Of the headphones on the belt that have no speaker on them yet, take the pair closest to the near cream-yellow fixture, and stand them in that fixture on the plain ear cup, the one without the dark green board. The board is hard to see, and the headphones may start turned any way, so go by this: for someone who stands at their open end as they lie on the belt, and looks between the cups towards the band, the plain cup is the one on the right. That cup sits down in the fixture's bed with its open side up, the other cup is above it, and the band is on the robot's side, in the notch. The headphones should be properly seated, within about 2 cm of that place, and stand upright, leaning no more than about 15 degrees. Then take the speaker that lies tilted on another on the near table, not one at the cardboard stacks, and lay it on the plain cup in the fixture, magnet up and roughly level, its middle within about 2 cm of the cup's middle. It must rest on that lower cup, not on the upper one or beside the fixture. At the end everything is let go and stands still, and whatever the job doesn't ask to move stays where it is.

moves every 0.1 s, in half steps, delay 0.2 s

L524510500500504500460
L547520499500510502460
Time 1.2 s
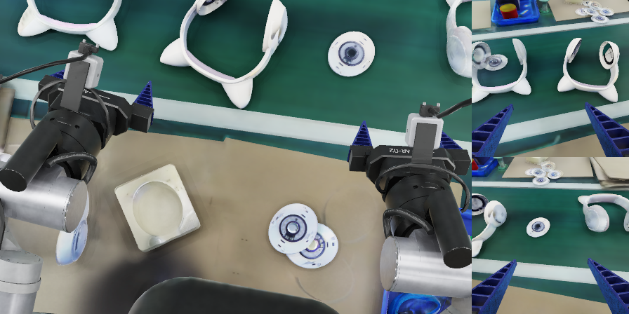C578 R562756316501558581600503497104e552719195 L455756336526557578595499468103e423720219

L565526500500516502460e482498524
L569528499500518502479e467496532
L557526498500518502492
L559526499500520502500
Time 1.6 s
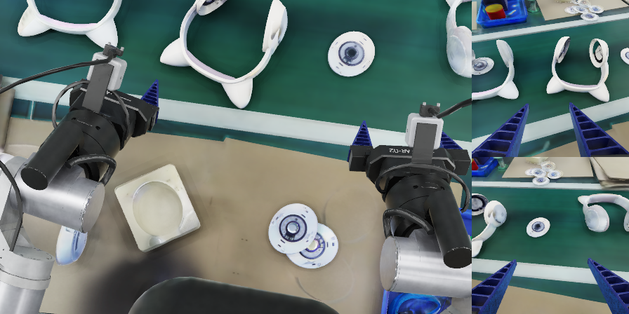C578 R562756316501558581600503497104e552719195 L465759336532557576592500461055e423720222

L562530503501522504500
L567530502501522504500e482492548
L565530500500522502500e481490552
L565532502501524504500
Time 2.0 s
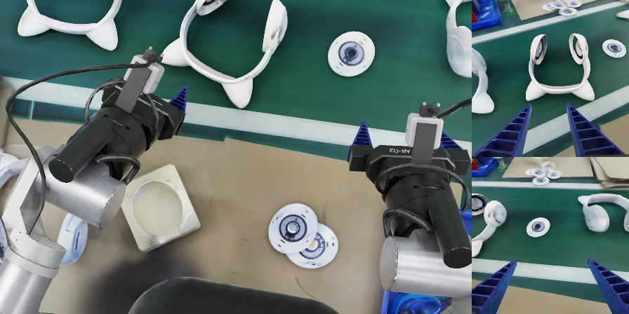C578 R562756316501558581600503497104e552719195 L477765336541557571586502449051e420720228

L564532502501522504500
L560530505501520504500
L552528505500516502500
L542522506500512502500
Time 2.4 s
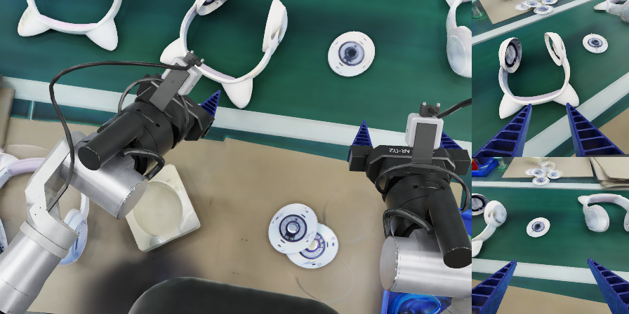C578 R562756316501558581600503497104e552719195 L491771337551558564576504436051e419718238

L533520504500508502500
L523510502e500492524
L517510503500504500500e498492523
L513510506
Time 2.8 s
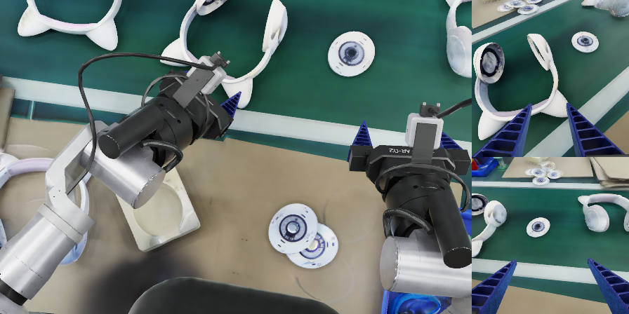C578 R562756316501558581600503497104e552719195 L499775338555558560572504430051e422717245

L515512505
L515510503
L513508504500502500500
L513506504e501494518
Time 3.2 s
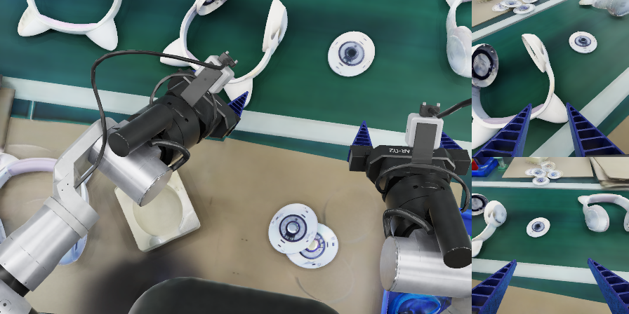C578 R562756316501558581600503497104e552719195 L501777339556558559570505429051e423717248

L513506504
L509508504500504502500
L504506501
hold
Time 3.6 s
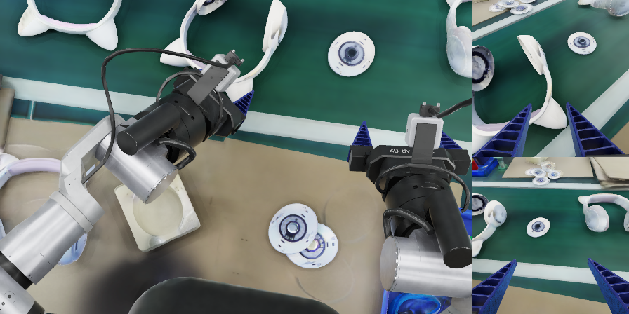C578 R562756316501558581600503497104e552719195 L504778339557558559570504428051e424716250

hold
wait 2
L510508510
L520518519
L524520522
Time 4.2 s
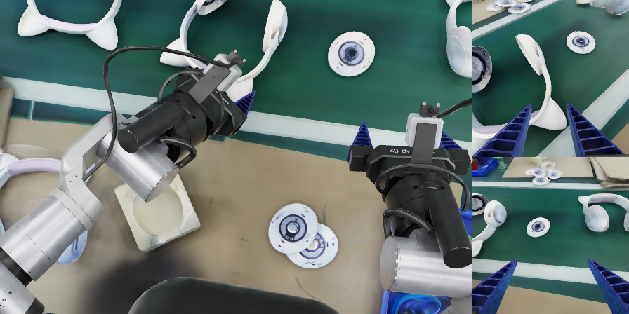C578 R562756316501558581600503497104e552719195 L504779340557558558569505428051e425715252

L520520519500498502500
L517516515
L514512512
L506508509e506490519
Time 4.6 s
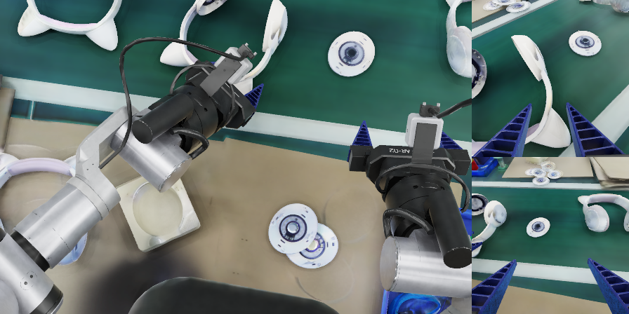C578 R562756316501558581600503497104e552719195 L508783344556558559569505428051e430714256

L507506505e504490520
L507508507
L508508509
L509508506
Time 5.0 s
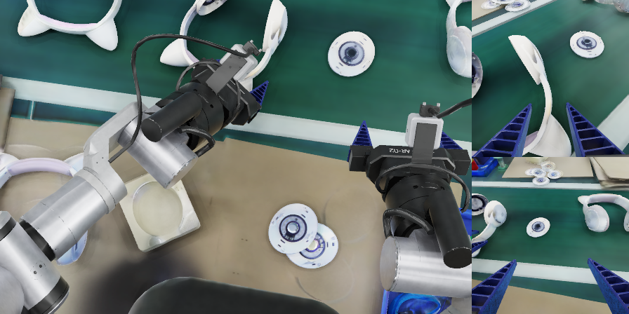C578 R562756316501558581600503497104e552719195 L510784346556558559570505428051e433712259

L509508506
L509506504
L505502503500500500460
L504500499500500500460
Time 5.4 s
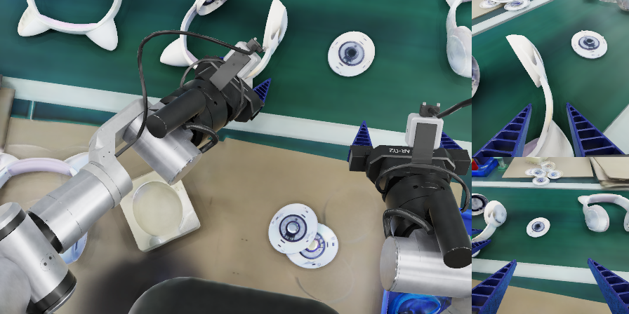C578 R562756316501558581600503497104e552719195 L511786347556558559570505428051e435711261

L504500497500502500463
L502500500500500500482
L500500500500500500491
L502500500500500500490
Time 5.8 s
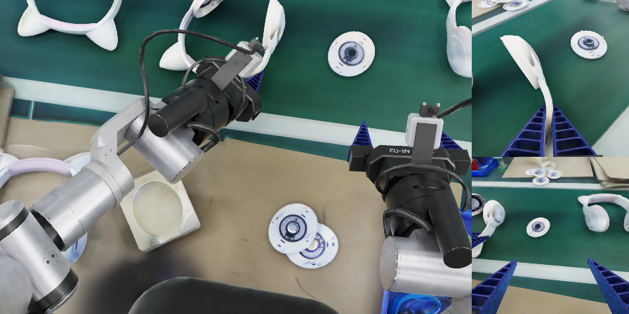C578 R562756316501558581600503497104e552719195 L511786347556558559569506428010e436711262

L502500498500500500490
hold
hold
hold
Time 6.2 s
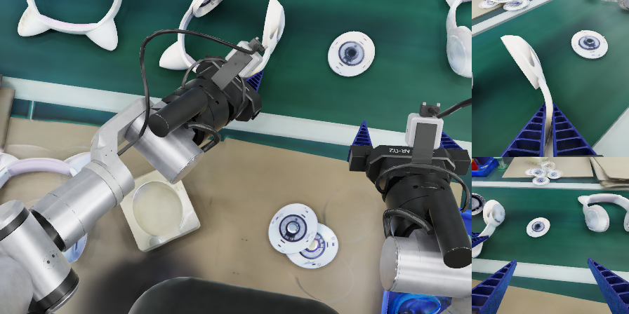C578 R562756316501558581600503497104e552719195 L511786348556558559569506428010e436711262

hold
L500470498497498496490
L497442494497496492490
L492422489496490480490
L486418480493486471490
L481426473490484469490
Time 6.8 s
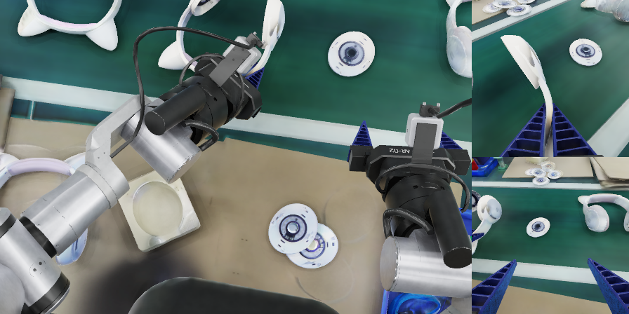C578 R562756316501558581600503497104e552719195 L511779346557557559571501430010e432713259

L480432469490482467490
L479444465488482466490
L475450466488482466490e463510444
L473456464488482468490
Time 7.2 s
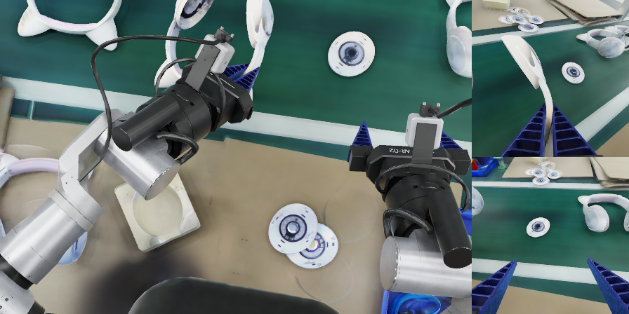C578 R562756316501558581600503497104e552719195 L508764340562548562577478440010e423716248

L475458464490482469490
L475462462490482467490
L477464462488482466490
L475468462488482466490
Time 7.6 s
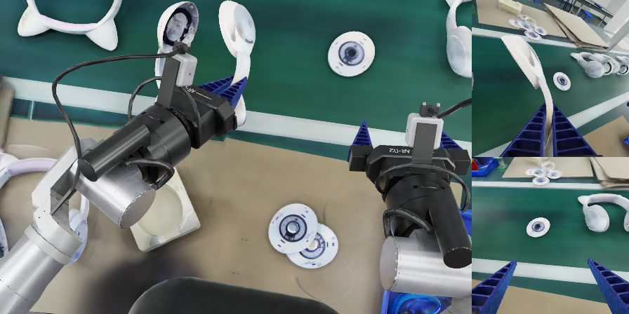C578 R562756316501558581600503497104e552719195 L503755333564538567576455453010e418718235

L477468462490480467490
L474472460488480468490
L474472460488482466490e488490437
L472474460488482468490e485488440
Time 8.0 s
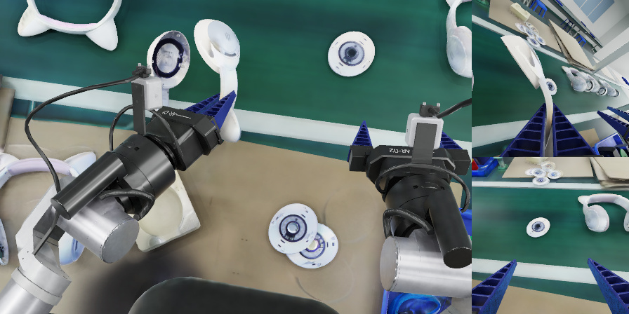C578 R562756316501558581600503497104e552719195 L498748324562528573566431470010e416719219

L476476458488482468490
L476476456488482468490
L474478456488482468490
L473478454488482468490
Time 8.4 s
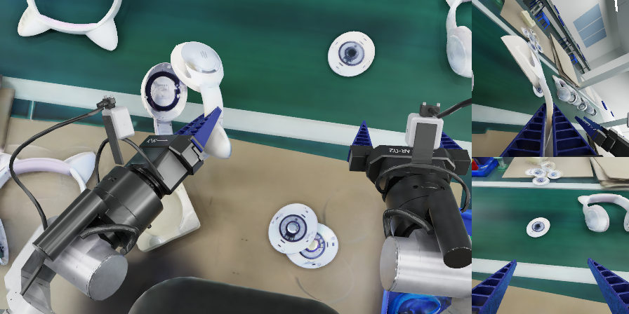C578 R562756316501558581600503497104e552719195 L493743317559521578553417483010e415716208

L473478452488482466490
L470476449488482466490
L470478447488482468491
L467480443488484468490
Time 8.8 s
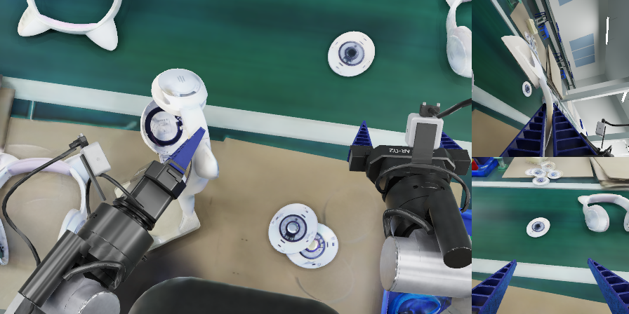C578 R562756316501558581600503497104e552719195 L487738308552514584532405496010e414711195

L466482439488484468490
L478490459492490481491
L481496463494492487490
L474494458495492485490
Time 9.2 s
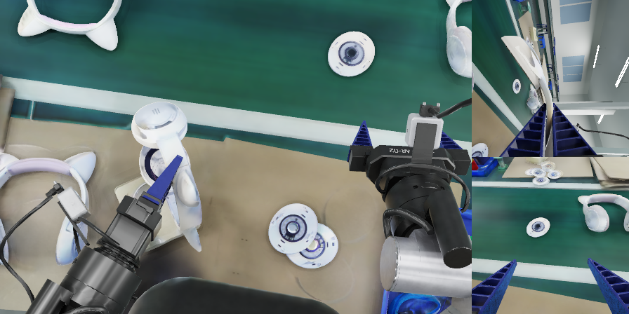C578 R562756316501558581600503497104e552719195 L481734297544510589510401506010e409703186

L477498455493492485490
L483500464494494487491
L487506474497496492491
L490514479
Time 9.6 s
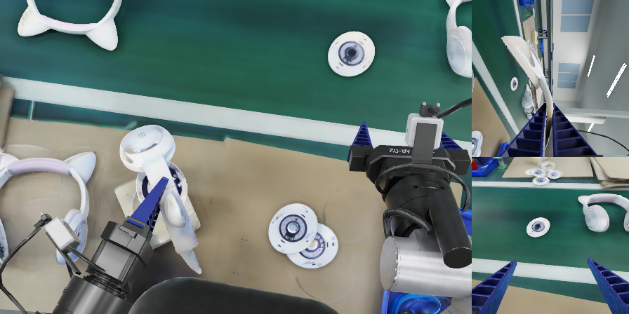C578 R562756316501558581600503497104e552719195 L476733289539509592498401511010e405698182

L493516483
L494514487
L496512489
L496510489
